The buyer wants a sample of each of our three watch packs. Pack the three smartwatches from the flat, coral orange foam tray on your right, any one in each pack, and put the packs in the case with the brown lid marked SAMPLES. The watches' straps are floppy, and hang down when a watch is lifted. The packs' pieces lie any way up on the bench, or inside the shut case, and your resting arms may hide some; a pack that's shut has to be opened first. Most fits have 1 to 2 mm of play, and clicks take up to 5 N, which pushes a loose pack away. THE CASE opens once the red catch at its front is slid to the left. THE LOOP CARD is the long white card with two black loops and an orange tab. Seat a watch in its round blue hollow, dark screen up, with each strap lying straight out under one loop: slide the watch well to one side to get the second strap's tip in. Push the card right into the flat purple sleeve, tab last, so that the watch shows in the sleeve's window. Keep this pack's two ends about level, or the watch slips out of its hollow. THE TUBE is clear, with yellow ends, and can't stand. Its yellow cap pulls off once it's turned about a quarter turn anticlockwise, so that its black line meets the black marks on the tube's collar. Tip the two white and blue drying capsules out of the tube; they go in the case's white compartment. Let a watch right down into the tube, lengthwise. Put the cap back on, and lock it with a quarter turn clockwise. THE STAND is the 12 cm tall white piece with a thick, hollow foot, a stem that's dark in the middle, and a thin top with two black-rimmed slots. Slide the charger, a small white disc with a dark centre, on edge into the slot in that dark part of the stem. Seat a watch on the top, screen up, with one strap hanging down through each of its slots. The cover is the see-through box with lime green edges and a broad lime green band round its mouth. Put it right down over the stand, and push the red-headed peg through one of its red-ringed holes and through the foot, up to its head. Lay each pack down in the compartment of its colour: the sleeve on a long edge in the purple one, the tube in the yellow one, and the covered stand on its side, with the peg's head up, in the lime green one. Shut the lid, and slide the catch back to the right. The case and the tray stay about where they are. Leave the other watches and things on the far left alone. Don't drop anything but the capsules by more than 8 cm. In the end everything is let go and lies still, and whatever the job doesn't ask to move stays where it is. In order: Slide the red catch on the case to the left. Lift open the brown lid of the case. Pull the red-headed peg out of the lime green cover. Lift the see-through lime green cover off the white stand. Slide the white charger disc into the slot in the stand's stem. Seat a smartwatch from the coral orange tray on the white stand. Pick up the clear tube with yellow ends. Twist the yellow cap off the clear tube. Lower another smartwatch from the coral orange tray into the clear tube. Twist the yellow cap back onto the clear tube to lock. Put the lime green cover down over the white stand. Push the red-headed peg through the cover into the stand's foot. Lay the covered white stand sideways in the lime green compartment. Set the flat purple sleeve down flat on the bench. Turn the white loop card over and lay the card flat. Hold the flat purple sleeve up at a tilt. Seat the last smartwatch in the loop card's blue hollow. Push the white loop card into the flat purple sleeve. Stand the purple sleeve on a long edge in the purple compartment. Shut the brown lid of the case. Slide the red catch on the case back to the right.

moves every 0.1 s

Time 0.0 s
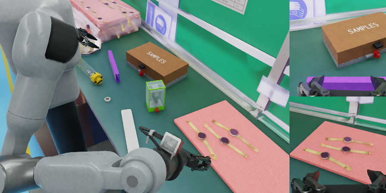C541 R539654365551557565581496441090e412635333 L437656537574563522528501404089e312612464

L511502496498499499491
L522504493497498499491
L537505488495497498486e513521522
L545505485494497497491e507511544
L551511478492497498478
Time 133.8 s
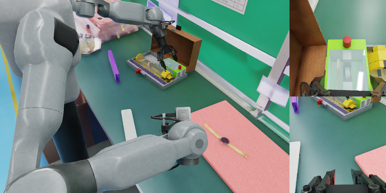C541 R522670408492562578600500510032e445607302 L536690529536584459424501435085e424607540

L500476500
L498464497
L494460493
L482465483
L473471476
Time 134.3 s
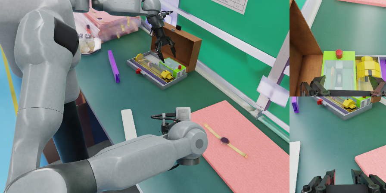C541 R522670408492562578600500510032e445607302 L531675526536584460425501434085e415603546

L459481482500504499500
L450485491501507500500
L443491508502508501491
L442494515502510500491e454492511
L441498521502509501486e455491509
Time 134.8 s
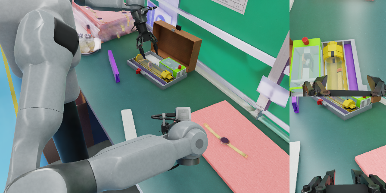C541 R522670408492562578600500510032e445607302 L504670527530585457417501444076e393600553

L442499522502509501491
L442498521502510501487
L441498521502509501491
L442498521502509501486
L442498521502509501491
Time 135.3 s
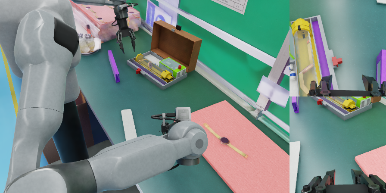C541 R522670408492562578600500510032e445607302 L474670538521587456409501459057e372591555

L444498521502509501487
L444499520502509501491
L456505512501507501493
L466511506501505501500
L484515495
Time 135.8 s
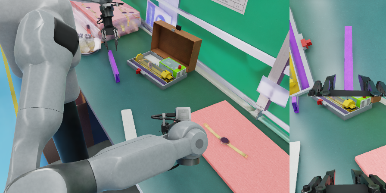C541 R522670408492562578600500510032e445607302 L452672544514589456404501471045e359584553

L496517492
L502511492
L500504497
hold
hold
L502508496
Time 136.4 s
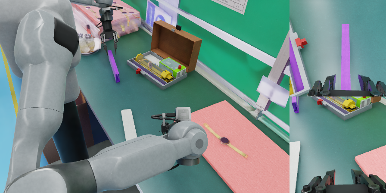C541 R522670408492562578600500510032e445607302 L452677542514589456404501471045e359585553

L504516491
L503520486
L503519487
L502517490
L502516491
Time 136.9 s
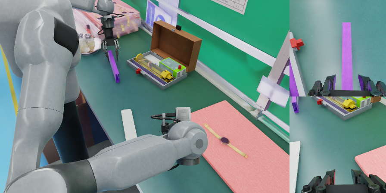C541 R522670408492562578600500510032e445607302 L453685537514589456404501471045e361588553

L501509495500500500462
L500503498500500500462
L500500501500500500473
L500500501500500500489
L500500501500500500489
L500500501500500500489
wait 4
L502490497501499498490
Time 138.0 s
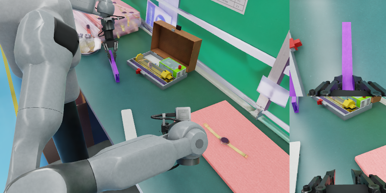C541 R522670408492562578600500510032e445607302 L453686536514589456404501471020e361588553

L504481493502498495490
L511485479506496485490
L515496466509494477490
L510502454509494475490
L510502451509494475490
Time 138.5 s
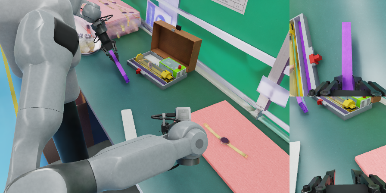C541 R522670408492562578600500510032e445607302 L462683527549583474415538463020e349578550

L510502451509494476490
L511502451508494476490
L507504458506495480490
L505506464505496484490
L503510480503498491490
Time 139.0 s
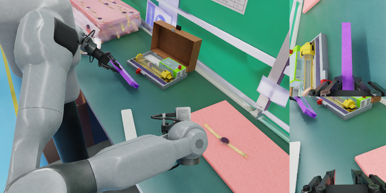C541 R522670408492562578600500510032e445607302 L468684510577563492439570464020e347580549

L499515488
L500509500500499500540
L500503499500500500540
L501499499500500499540
L501499498499500499540
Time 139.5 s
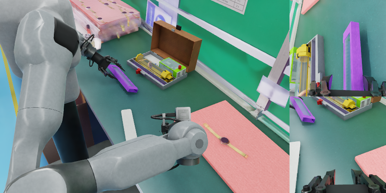C541 R522670408492562578600500510032e445607302 L468688509578562492440571464064e349584549

L500500498499500500531
L500499499500500500519
L500499499500500500506
hold
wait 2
L492496498
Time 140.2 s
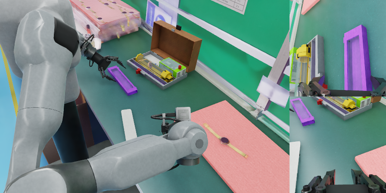C541 R522670408492562578600500510032e445607302 L467687509578562492440571463089e348583549

L483492496
L478482498
L479473499
L491477481495504505500
L501487460489508509500
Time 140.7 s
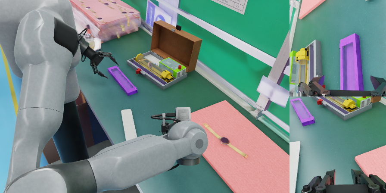C541 R522670408492562578600500510032e445607302 L459680503574566486435566462089e345574548

L515492448486510510494
L519500445486510512494
L522501442486510512491
L522503445486510512495
L522505447486510512492e534559493
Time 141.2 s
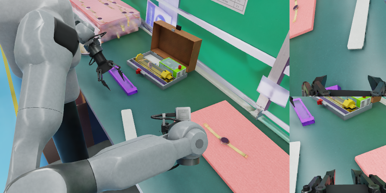C541 R522670408492562578600500510032e445607302 L467681473552572455415538463079e357593549

L522506449487510512495e538561488
L521507448486509512492
L521507447486509513495
L521508450487509513493
L520508451487509512495
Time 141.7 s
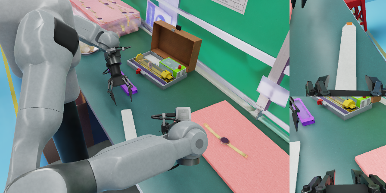C541 R522670408492562578600500510032e445607302 L476683444525566429404509474069e380619542

L516512461491506509500
L512515468494504506500e528527476
L507515477497502504500e514520480
L505514484
L503509494
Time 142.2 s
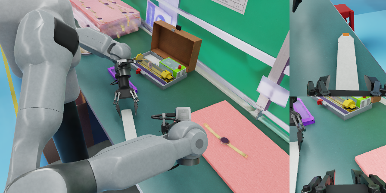C541 R522670408492562578600500510032e445607302 L480688430516561423402500479067e392629533

L501505499
L501503502
L501502501
L501502501
hold
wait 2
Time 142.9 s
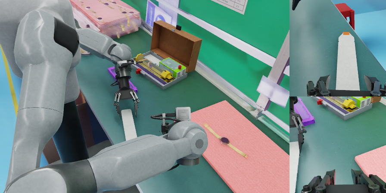C541 R522670408492562578600500510032e445607302 L480689430516562423402500479067e393630532

hold
L501506494
L501513488
L500515485
L501515486
L502512487
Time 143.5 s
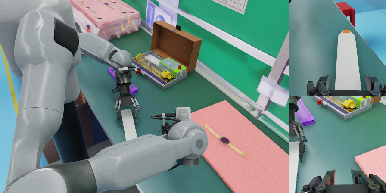C541 R522670408492562578600500510032e445607302 L482695425517562423402500479067e395633529

L502510487
L501505493500500500466
L500502498500500500466
L500500501501500500476
L500500501501500500487
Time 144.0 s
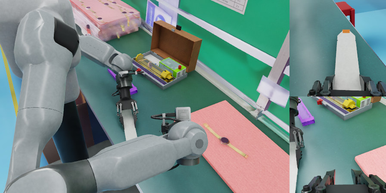C541 R522670408492562578600500510032e445607302 L482697422516562423402500479047e396634527

L500500501500500500486
L500501501500500500486
hold
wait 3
R497489505499498504505 L500488501
R495479509497496507505 L500476501500500499490
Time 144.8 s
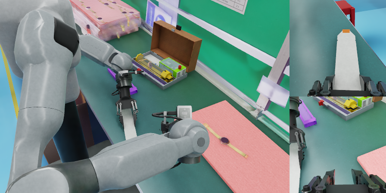C541 R520668408488563577599505511034e448606302 L482695423516563424402499478048e395633528

R495471512497494508508 L504467503502501488490
R495469513497493508506 L506466504504502478490
R495470513497493508508e541468495 L504468505506502473490
R496471512497494508506e542462496 L502470503506503472490
R495474509496494508509 L501471503505503472490
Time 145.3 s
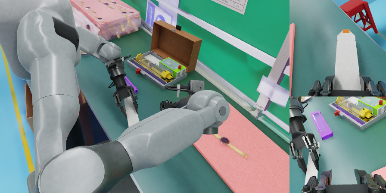C541 R517653415471562573596522520045e466593301 L486681428540559430410541483048e386628534

R493475509496493509506 L503472504505502472490e471493506
R495473511496493509509e541456506 L502473505506502473490e471494503
R496472511496494508506e541450508 L503472504506502473490
R496474509495494508508 L504472506506502472490
R494475509495493509506 L502474505506502472490
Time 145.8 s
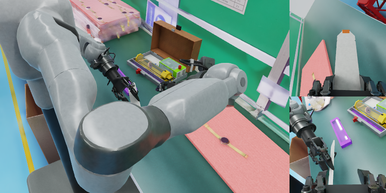C541 R512638421453559566588539528057e484573305 L489668432565541436442582494048e374623537

R494475509495493509509 L502475506506502473490
R494475509495493509506 L503475505506502473490
R494478508496494508508 L504475506506502473490
R496481507496495507505 L503478507506502473490e487500497
R498490504497497504500e513472516 L504479510506501473490e489502495
